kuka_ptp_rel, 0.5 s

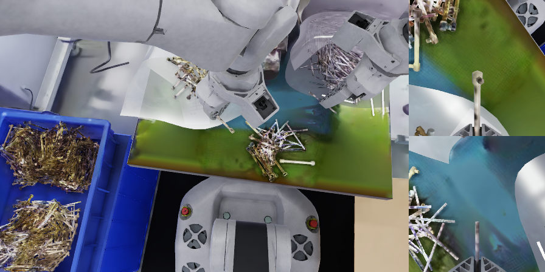R joints 23 -43 -102 -87 67 -66 37, 521 -139 97, -4 28 -96, 81 -55 -19, 2. L joints -49 15 135 -103 -33 24 -58, 472 107 113, 3 19 -98, -74 67 11, 4. Camera 219 50 734, 30 12 -95, 10 -99 -9

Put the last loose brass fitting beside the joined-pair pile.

R: PTP_REL {A1 -4.34, A2 -5.77, A3 4.56, A4 -9.00, A5 20.07, A6 -3.55, A7 -19.83}
R: GRIP(0.0)
L: PTP_REL {A1 -3.06, A2 3.09, A3 -4.60, A4 -22.90, A5 -7.01, A6 18.68, A7 20.29}
L: GRIP(0.0)
